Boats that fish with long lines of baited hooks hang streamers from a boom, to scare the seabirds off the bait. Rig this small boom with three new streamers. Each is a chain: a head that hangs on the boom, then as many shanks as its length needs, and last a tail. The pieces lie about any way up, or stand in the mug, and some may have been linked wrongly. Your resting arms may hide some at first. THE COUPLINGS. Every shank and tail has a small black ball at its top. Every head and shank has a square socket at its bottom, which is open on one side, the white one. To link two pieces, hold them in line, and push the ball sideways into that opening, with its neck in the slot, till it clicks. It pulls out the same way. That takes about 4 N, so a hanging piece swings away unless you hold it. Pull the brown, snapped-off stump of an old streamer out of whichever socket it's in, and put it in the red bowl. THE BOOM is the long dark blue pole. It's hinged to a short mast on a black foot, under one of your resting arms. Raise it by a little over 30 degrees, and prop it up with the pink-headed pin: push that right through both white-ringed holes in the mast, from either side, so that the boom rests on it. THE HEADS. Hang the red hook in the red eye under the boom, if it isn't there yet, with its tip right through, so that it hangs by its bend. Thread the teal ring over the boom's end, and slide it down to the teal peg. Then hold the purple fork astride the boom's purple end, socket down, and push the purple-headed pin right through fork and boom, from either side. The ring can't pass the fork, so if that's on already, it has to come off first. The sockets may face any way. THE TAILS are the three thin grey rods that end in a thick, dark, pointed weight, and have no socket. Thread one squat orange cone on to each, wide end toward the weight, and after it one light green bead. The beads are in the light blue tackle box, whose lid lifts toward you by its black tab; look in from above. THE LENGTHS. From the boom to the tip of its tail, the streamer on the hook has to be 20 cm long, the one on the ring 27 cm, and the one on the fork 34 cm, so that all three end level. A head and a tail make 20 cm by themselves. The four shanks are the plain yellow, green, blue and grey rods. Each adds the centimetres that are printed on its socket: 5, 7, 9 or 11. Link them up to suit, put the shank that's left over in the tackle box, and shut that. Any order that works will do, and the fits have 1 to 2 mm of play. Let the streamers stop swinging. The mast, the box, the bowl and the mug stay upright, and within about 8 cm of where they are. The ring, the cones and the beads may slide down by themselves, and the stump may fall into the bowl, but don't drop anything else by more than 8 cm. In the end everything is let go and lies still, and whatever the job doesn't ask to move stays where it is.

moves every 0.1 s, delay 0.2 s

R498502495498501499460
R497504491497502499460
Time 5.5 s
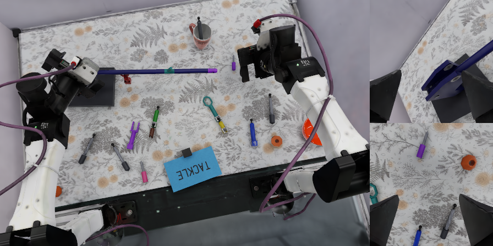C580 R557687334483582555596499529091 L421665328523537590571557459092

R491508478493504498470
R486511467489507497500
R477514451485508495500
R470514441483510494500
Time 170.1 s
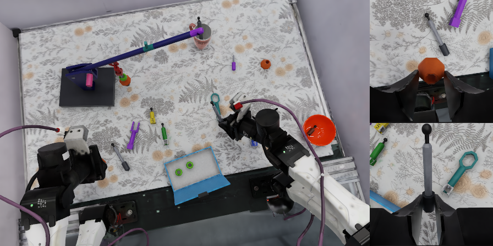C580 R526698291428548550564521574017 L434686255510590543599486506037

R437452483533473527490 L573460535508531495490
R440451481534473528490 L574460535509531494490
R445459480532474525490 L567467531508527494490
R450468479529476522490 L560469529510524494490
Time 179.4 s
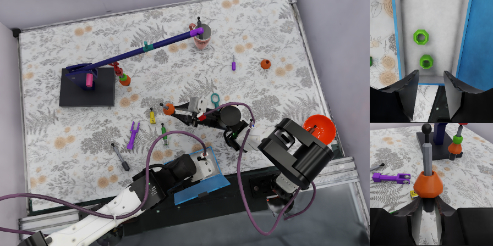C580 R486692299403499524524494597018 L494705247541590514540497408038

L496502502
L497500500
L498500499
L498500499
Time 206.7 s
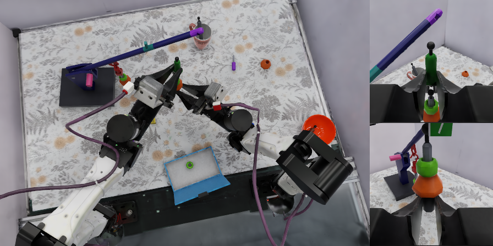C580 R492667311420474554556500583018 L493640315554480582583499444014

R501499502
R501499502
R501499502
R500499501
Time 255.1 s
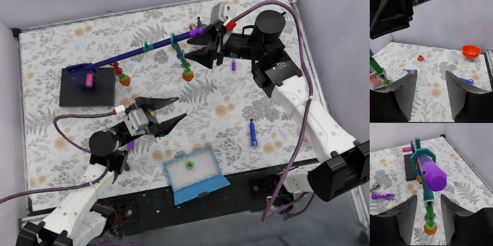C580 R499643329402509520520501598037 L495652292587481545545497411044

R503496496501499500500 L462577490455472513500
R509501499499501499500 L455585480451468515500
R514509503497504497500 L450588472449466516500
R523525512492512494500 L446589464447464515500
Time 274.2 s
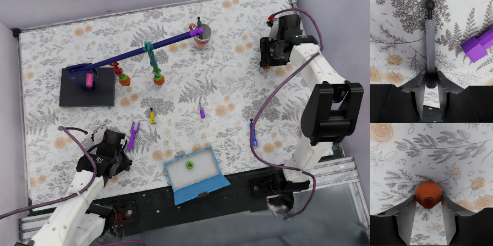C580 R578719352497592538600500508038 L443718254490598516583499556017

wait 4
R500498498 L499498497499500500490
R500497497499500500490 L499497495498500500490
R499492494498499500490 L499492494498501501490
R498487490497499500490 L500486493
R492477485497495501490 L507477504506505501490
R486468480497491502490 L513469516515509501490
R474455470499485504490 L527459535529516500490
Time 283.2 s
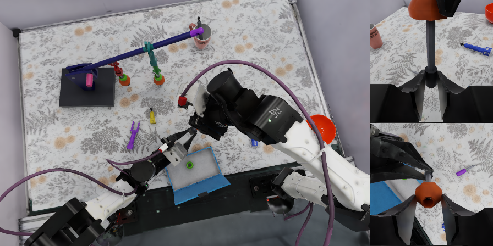C580 R510667282441580510532512594038 L505685281577499564563512424018

R497506500
R498505500
R499505499500500500490
R499503499
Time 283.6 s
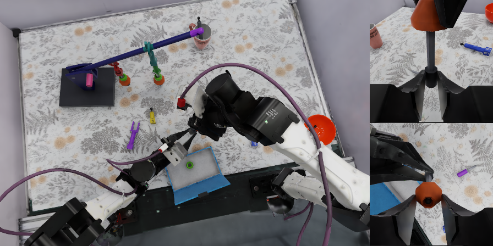C580 R509669282441580510532512594038 L505686281577499564563512424018

R499502499
hold
hold
hold
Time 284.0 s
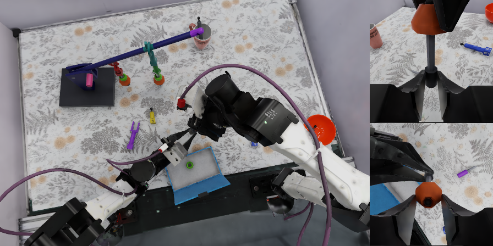C580 R509669282441580510532512594038 L505686281577499564563512424018

R499502500500500499514 L497500501500499500490
R500502501500500499514 L494500503500498500490
R500501501500500500514 L483501507500494500490
R500500501 L473501511500491500490
R502498499 L457503515499487501490
R504496497 L446507516498485501490
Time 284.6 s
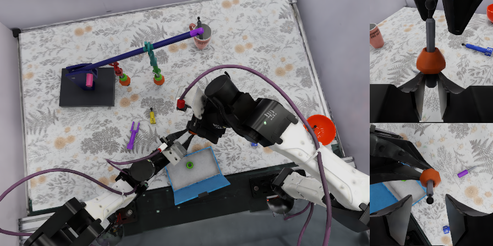C580 R509669282441580510532512594050 L503684283575498566566512426018

R508494496499500498500 L439510518497483502490
R511492495498501497500 L438513517496482502490
R511490497498508497500 L445515514496484503490
R508487501500515498500 L452517510495486503490
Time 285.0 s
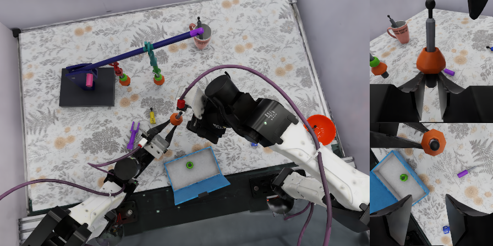C580 R510669281442581509532512594050 L486681290562494579578512439018

R501492502502528501500 L465518506495490503490
R494498501503537502500 L474518502495493503490
R488517492502543502500 L485518498495496502490
R486535486499547500500 L490517496495498502490
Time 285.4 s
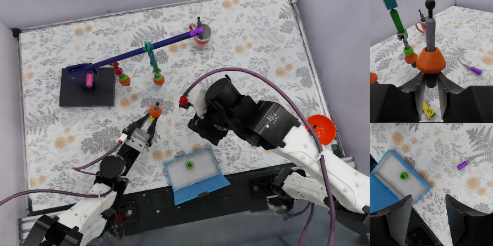C580 R511669281446582517545512588050 L474681294551494586586512450018

R486552479496548498500 L494516495495499502490
R486558475496548497500 L495515496495499502490
R486559473496543495500 L496515495495500502490
R488561473496539493500 L496516495495500502490
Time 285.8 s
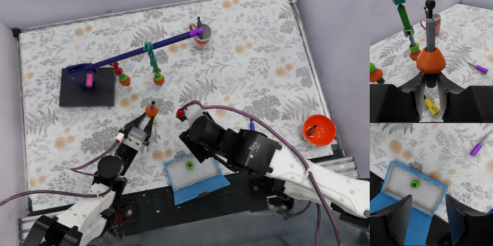C580 R507682268459585533576512564050 L471682295549494587587512452018

R492553477498530492500 L496516495495500502490
R495545481500522491500 L497516495495500502490
R498533488502514492500 L498515496495500502490
R500525492503507492500 L499510497497500501490
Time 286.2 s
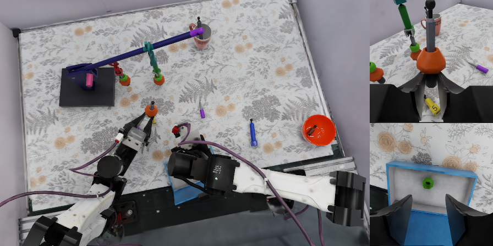C580 R503700257477590536591507541050 L471683294549496587587512452018

R502514499503504495500 L500505499
R503507504503503496500 L500502499
R504503507504503497500
R505503507504502496500
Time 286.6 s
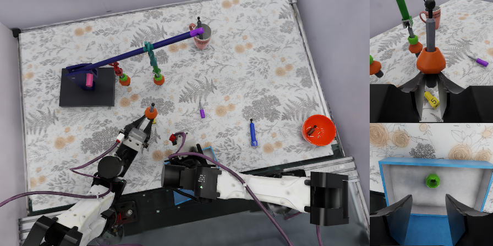C580 R502705253482591537593504537050 L470685294549499587587512452018

R505504507504502496500
R505504506503501496500
R505503505503501496500
R504502503502501497500
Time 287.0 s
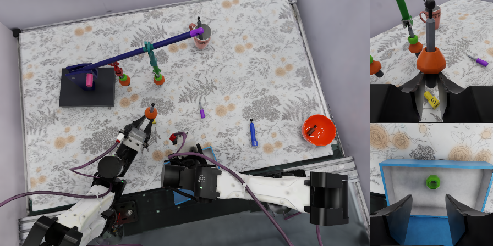C580 R502706254483591538593503536050 L470685294549499587587512452018

R504500502
R502499501
hold
hold
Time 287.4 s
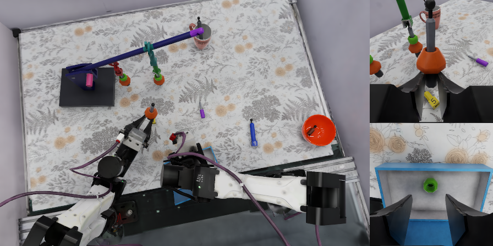C580 R503706255485590540594500535050 L470685293549499587587512452018

hold
hold
R498499500
R498499500
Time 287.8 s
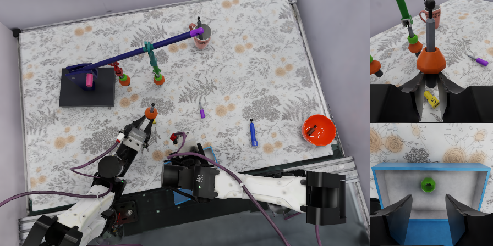C580 R503706255485590540594499535050 L470686294549499587587512452018

R498498500
R498498500
R498498500
R498499499
hold
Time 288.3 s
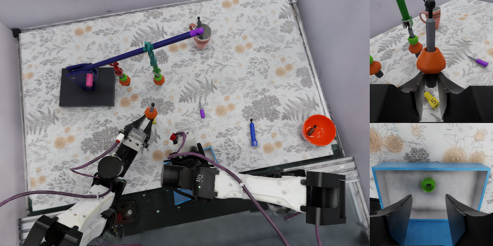C580 R503706255485590540594500535050 L470685294549498587587512452018

hold
R498501500
R497503500500501501500
R494507500500501502500
R493511500500501503500
R493516501500501503500
R495520500
R501524500
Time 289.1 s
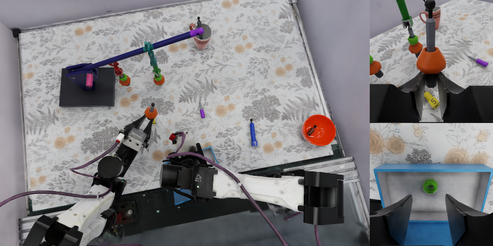C580 R501707255484590541594501534050 L470685294549498587587512452018

R507526499500500498500
R510524499500500497500
R510521499499500497500
R509517499
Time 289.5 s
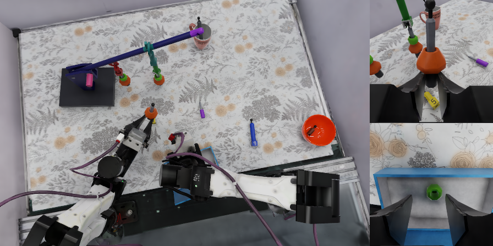C580 R501712255484590541594501534050 L470685294549498587587512452018

R508513499
R507511499
R507511499
R508511499
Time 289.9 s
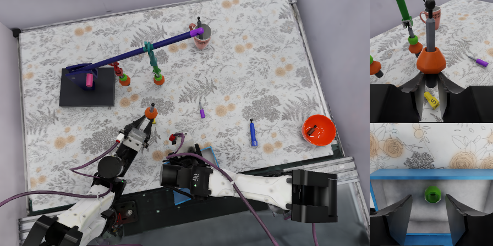C580 R501713255484590540594501534050 L470685294549498587587512452018

R508511499
R507509499
R504505499
hold
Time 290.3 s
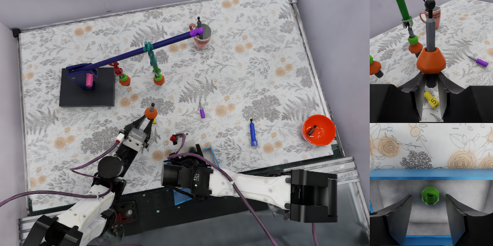C580 R503716255486590540594499534050 L470685294549498587587512452018

hold
hold
hold
R500499500500500500460
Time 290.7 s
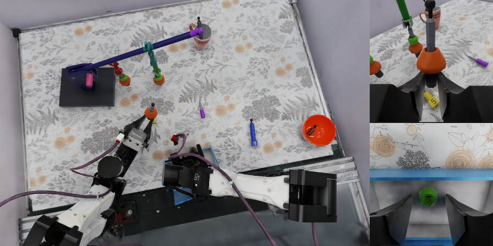C580 R503716255486590540594500534050 L470685294549498587587512452018

R500499500500500500460
R500499500500500500461
R500499500500500500476
R500499500500500500476
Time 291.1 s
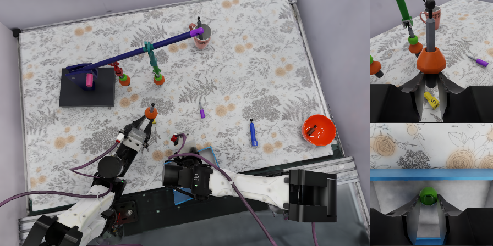C580 R503716255486590540594500534024 L470685294549498587587512452018

R500499500500500500476
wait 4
R502498500500500499490 L500502500
R503497499 L500505499499500501490
R507492499500500497490 L500503499
R509487499500500496490 L500498500501500500490
R510477499500498495490 L500496500
